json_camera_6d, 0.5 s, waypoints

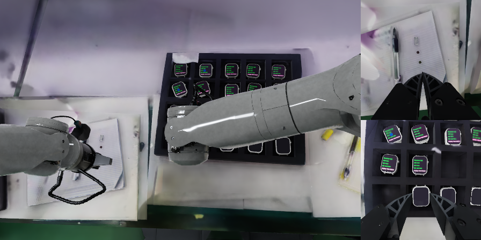R 53 54 824, 15 8 98, 99 0 -15, 37. L -225 117 846, 14 26 96, 98 8 -17, 7. Camera 846, -14 -26 -96
{"right": {"position": [0.053, 0.054, 0.824], "rotation": [0.010, -0.996, 0.084, 0.988, -0.003, -0.154], "gripper": 0.037}, "left": {"position": [-0.225, 0.117, 0.846], "rotation": [0.118, -0.963, 0.243, 0.983, 0.079, -0.167], "gripper": 0.007}}

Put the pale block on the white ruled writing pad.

{"right": {"position": [0.055, 0.058, 0.838], "rotation": [0.005, -0.996, 0.085, 0.988, -0.009, -0.153], "gripper": 0.030}, "left": {"position": [-0.225, 0.117, 0.853], "rotation": [0.123, -0.963, 0.240, 0.983, 0.084, -0.164], "gripper": 0.002}}
